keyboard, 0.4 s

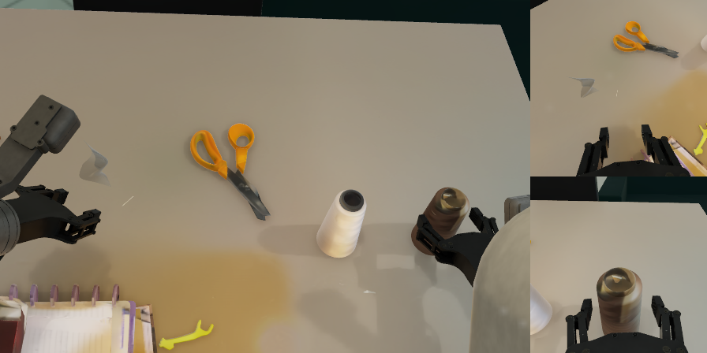R 340 782 505, -21 31 93, 98 0 21, 71. L -143 701 438, 37 69 62, 86 0 -51, 41. Camera 854, 9 81 58, 99 -11 0

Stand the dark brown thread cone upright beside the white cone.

R> d9 r42 s49
